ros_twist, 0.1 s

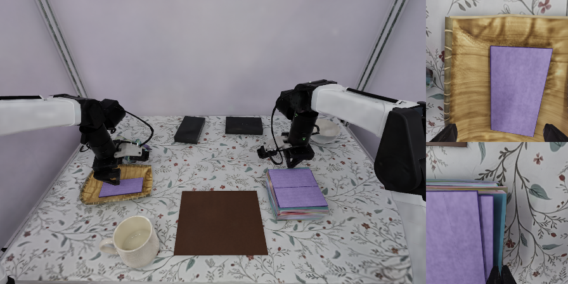R 409 -237 81, -1 0 -100, 100 8 -1, 0. L 377 304 68, 10 -1 -99, -97 -22 -9, 77. Camera -81 -20 578, 77 4 -64, 4 -100 -1

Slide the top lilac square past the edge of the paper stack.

right_twist: {linear: {x: 0.000, y: 0.000, z: 0.000}, angular: {x: 0.00, y: 0.00, z: 0.00}}
right_gripper: {position: 0.000}
left_twist: {linear: {x: 0.000, y: 0.000, z: 0.000}, angular: {x: -0.02, y: 0.01, z: 0.00}}
left_gripper: {position: 0.078}
